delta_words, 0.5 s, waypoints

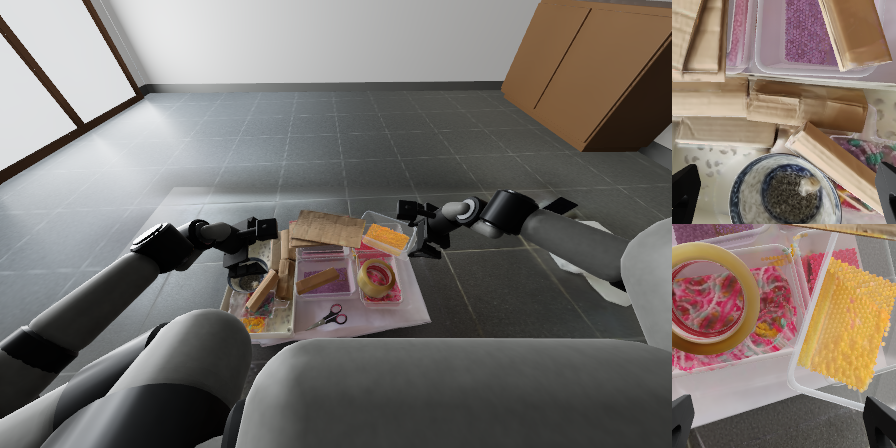R 195 472 399, -40 88 25, 18 -19 96, 89. L -193 481 358, 40 88 27, 16 22 -96, 89. Base. Camera 864, -1 72 69, 100 1 0

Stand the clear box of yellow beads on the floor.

R right 2 down 3 tipaway 0 L right 1 down 7 near 2 tipaway 0 B500500500
